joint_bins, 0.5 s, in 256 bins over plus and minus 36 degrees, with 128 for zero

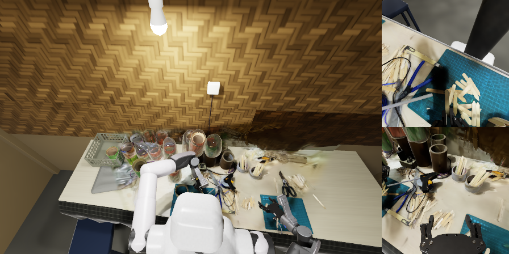R joints -43 15 60 -118 10 26 72, 253 -419 173, 74 33 -59, 38 -92 -4, 70. L joints -82 8 123 -59 -35 -28 -65, 340 -28 56, -47 -27 -84, -46 89 -3, 8. Camera -62 32 1240, 64 3 -77, 5 -100 0

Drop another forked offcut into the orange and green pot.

128 128 128 128 128 128 128 255 77 183 112 39 186 104 121 0
